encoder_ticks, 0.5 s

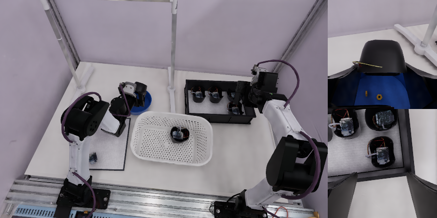R joints -4 94 73 -23 -1 0, 438 -333 168, 72 -5 -69, -6 -100 0, 78. L joints -16 123 45 81 0 1, 499 166 100, 96 -26 5, -26 -96 1, 67. Camera -128 1 874, 56 3 -83, 9 -100 3
2002,3118,2875,1789,2041,2048,78,1867,3445,2558,2965,2044,2059,67

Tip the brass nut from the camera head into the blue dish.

2002,3118,2875,1789,2041,2048,77,1862,3465,2556,3038,2042,2061,55
